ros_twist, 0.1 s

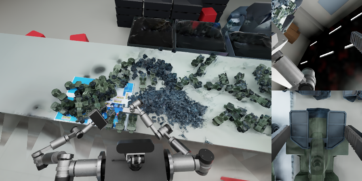R 491 -6 83, 27 -4 -96, -16 -99 0, 63. L 461 183 274, 69 -72 3, 46 48 75, 88. Camera -105 9 1384, 55 -3 -83, -4 -100 1

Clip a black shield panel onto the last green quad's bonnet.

right_twist: {linear: {x: -0.001, y: 0.001, z: 0.003}, angular: {x: 0.00, y: 0.00, z: 0.00}}
right_gripper: {position: 0.023}
left_twist: {linear: {x: 0.000, y: 0.000, z: 0.000}, angular: {x: 0.00, y: 0.00, z: 0.00}}
left_gripper: {position: 0.088}
